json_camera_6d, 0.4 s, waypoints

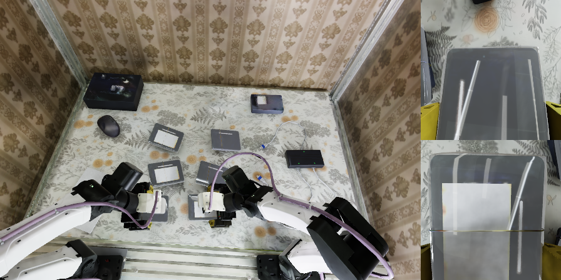R 2 224 855, -63 33 70, -7 -93 37, 84. L -194 216 812, 38 37 85, 2 91 -41, 83. Camera 884, 1 -53 -85
{"right": {"position": [0.002, 0.224, 0.855], "rotation": [-0.772, -0.183, -0.609, -0.072, -0.926, 0.370], "gripper": 0.084}, "left": {"position": [-0.194, 0.216, 0.812], "rotation": [0.926, -0.175, -0.333, 0.024, 0.910, -0.413], "gripper": 0.083}}

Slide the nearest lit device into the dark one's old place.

{"right": {"position": [0.012, 0.231, 0.854], "rotation": [-0.789, -0.186, -0.586, -0.068, -0.921, 0.384], "gripper": 0.042}, "left": {"position": [-0.191, 0.229, 0.837], "rotation": [0.920, -0.195, -0.340, 0.050, 0.919, -0.392], "gripper": 0.043}}
